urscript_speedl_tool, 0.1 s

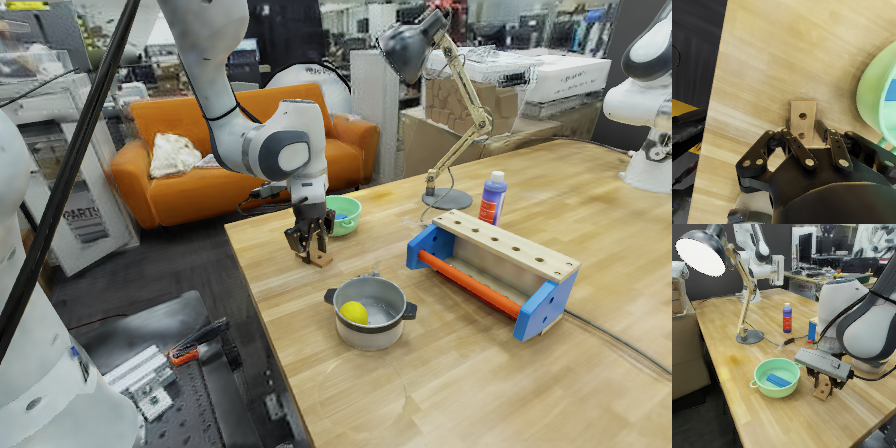R -75 447 652, 0 100 0, 65 0 76, 50. Camera 457, -3 49 87, 100 5 0

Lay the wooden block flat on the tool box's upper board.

speedl(in_tool([0.001, -0.002, -0.006, 0.00, 0.00, 0.00]), a=5)
rq_move(229)
